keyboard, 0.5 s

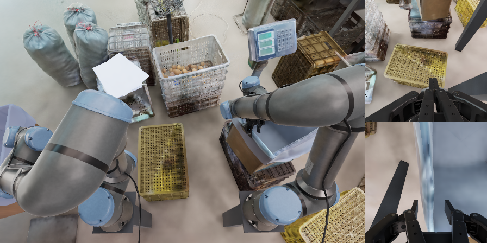R 358 1014 465, 24 89 -40, 88 -3 47, 48. L -407 881 332, 59 79 15, 29 -3 -96, 2. Camera 1733, -2 88 47, 100 2 0

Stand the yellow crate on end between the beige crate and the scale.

R> a3 r30 w4 x1 L> x1
